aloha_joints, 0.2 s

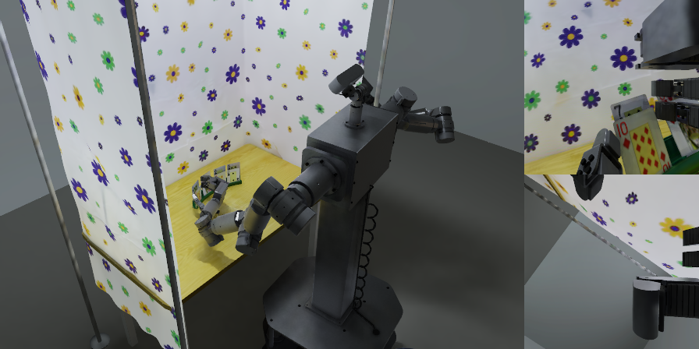R joints -157 40 -64 128 27 75 151, 339 -504 421, 94 -1 -33, -33 -1 -94, 124, tips -60 -29 152, -103 -169 146, -78 -190 142, -6 -90 64. L joints -114 -102 -119 35 -64 -70 49, 629 120 92, 95 31 0, 30 -92 24, 59, tips -57 76 133, -70 148 128, -43 163 129, -11 105 33. Camera -549 1265 1280, 49 -67 -56, -81 -59 0
[-1.994, -1.776, -2.072, 0.613, -1.124, -1.219, 0.864, 0.46, -0.057, 0.076, 0.133, -0.070, 0.148, 0.128, -0.043, 0.163, 0.129, -0.011, 0.105, 0.033, -2.736, 0.703, -1.121, 2.226, 0.466, 1.309, 2.634, 1.00, -0.060, -0.029, 0.152, -0.103, -0.169, 0.146, -0.078, -0.190, 0.142, -0.006, -0.090, 0.064]

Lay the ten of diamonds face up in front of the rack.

[-1.966, -1.794, -2.047, 0.730, -1.104, -1.246, 0.777, 0.45, -0.056, 0.076, 0.133, -0.070, 0.147, 0.128, -0.043, 0.163, 0.129, -0.011, 0.105, 0.032, -2.736, 0.703, -1.121, 2.226, 0.466, 1.309, 2.634, 1.00, -0.060, -0.028, 0.152, -0.103, -0.169, 0.146, -0.079, -0.190, 0.142, -0.006, -0.090, 0.064]
